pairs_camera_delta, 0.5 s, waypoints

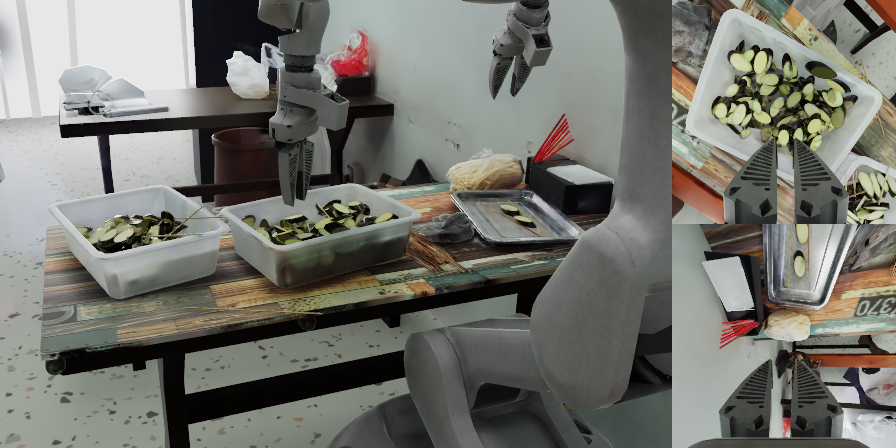R 381 -302 1574, -4 59 80, -97 16 -17, 39. L -78 -55 1314, -6 91 40, -51 32 -80, 29. Camera 534, 0 -93 -36

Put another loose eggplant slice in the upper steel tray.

R: position x=+0 y=+0 z=+0 rotation rx=+0.0 ry=+0.0 rz=-0.1 grip=+1 | L: position x=+0 y=+36 z=+17 rotation rx=-0.5 ry=-0.4 rz=-0.4 grip=+2
